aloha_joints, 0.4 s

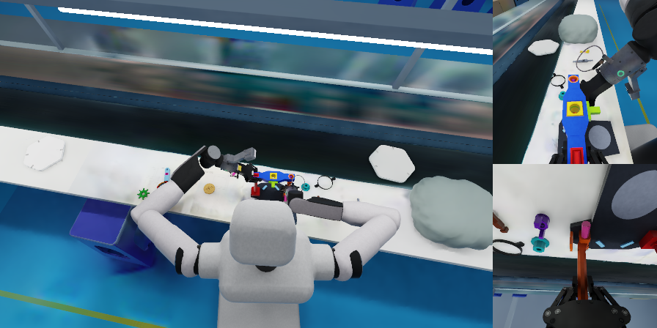R joints 54 50 -87 -124 -70 -7 77, 397 -131 117, 61 -2 -79, 3 100 0, 16. L joints -55 47 64 -96 -36 25 -57, 407 15 207, -3 -77 -63, -100 4 0, 28. Camera -113 34 1297, 47 3 -88, 2 -100 -2
[-0.955, 0.824, 1.122, -1.684, -0.623, 0.436, -0.994, 0.40, 0.946, 0.881, -1.512, -2.170, -1.222, -0.122, 1.350, 0.22]

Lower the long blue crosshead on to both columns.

[-0.944, 0.819, 1.131, -1.671, -0.614, 0.422, -0.989, 0.00, 0.946, 0.881, -1.512, -2.170, -1.222, -0.122, 1.350, 0.00]
